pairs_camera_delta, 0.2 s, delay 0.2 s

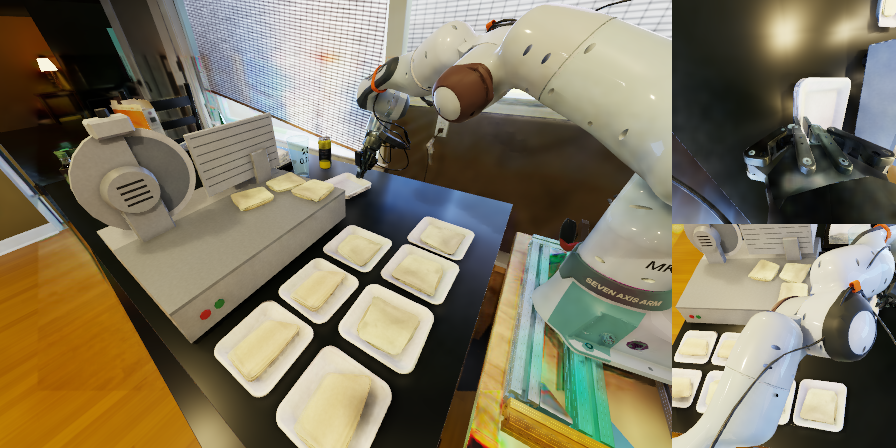R 99 -197 989, -32 91 26, -68 -3 -73, 12. Camera 473, -4 -80 -59

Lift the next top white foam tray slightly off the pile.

position x=+0 y=+2 z=+4 rotation rx=+1.5 ry=+0.7 rz=-0.1
